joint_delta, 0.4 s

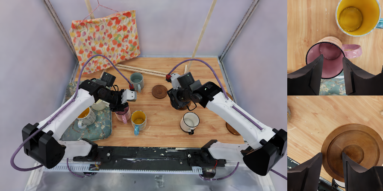R joints 35 73 66 -52 -1 -1, 236 -137 191, 42 33 -85, 59 -80 -2, 36. L joints -25 75 63 -56 30 57, 221 134 170, 8 -60 -80, -100 -5 -6, 36. Camera -117 12 856, 51 2 -86, 2 -100 -2

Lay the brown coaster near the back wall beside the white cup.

R735471360616589621464 L500500500500500500501
